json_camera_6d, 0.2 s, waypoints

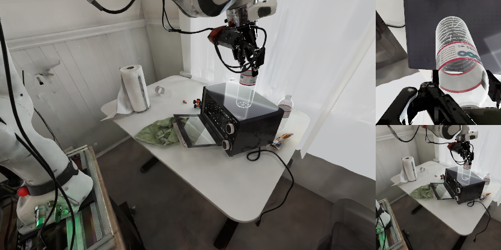R 225 -198 572, 36 66 66, -38 -54 75, 59. Camera 567, -7 -78 -62
{"arm": {"position": [0.225, -0.198, 0.572], "rotation": [-0.855, 0.515, -0.057, -0.378, -0.543, 0.750], "gripper": 0.059}}

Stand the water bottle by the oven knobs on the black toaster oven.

{"arm": {"position": [0.229, -0.196, 0.580], "rotation": [-0.849, 0.524, -0.063, -0.394, -0.550, 0.736], "gripper": 0.019}}
